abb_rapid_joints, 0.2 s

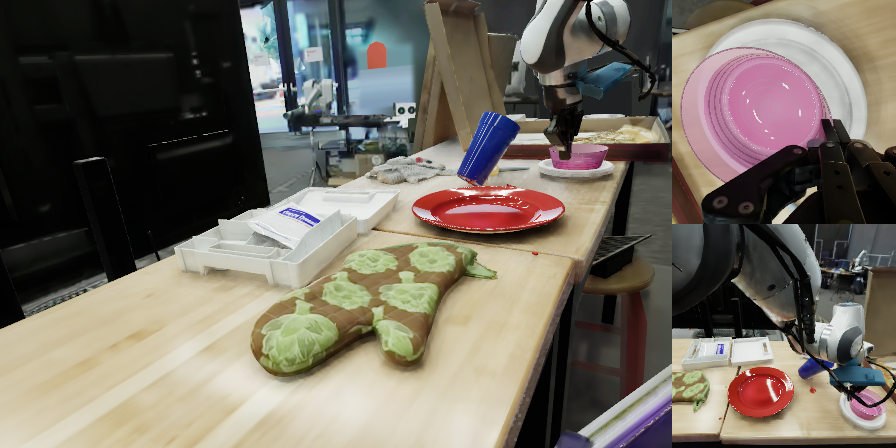R joints -23 8 -10 -126 -15 142 -28, 479 -337 58, 2 -23 -97, -11 97 -23, 3. Camera -78 585 270, 82 -47 -32, -52 -85 -9
MoveAbsJ [-22.8,8.5,-9.7,-125.7,-15.1,142.0,-27.9], vmax, fine, tool0;
g_MoveTo 3.5;

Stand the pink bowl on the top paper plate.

MoveAbsJ [-22.5,6.5,-9.4,-126.4,-13.9,140.7,-29.1], vmax, fine, tool0;
g_MoveTo 0.1;
